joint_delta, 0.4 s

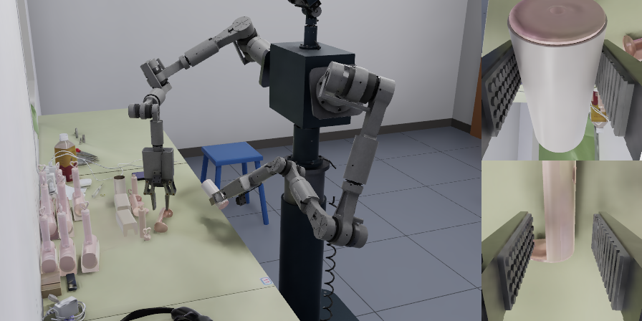R joints -29 82 34 -74 60 89 -2, 469 -118 58, 0 -1 -100, 93 -37 0, 35. L joints 67 92 -18 -112 8 53 142, 290 -38 90, 34 -74 -59, 90 43 -2, 41. Torso joints 102. Base. Camera 771 1597 846, -30 -89 -34, -95 32 0

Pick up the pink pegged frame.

R496503499506497494498501 L466559500527473579492489 B500500500
